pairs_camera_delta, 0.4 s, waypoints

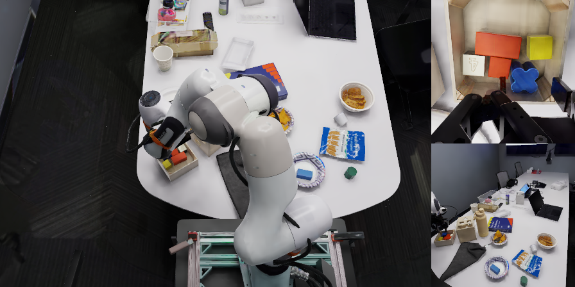R -199 24 1452, 2 49 87, -83 50 -26, 55. Camera 1378, 1 -46 -89

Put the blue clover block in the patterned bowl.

position x=+0 y=+14 z=+28 rotation rx=+1.7 ry=-0.7 rz=+0.8 grip=-7
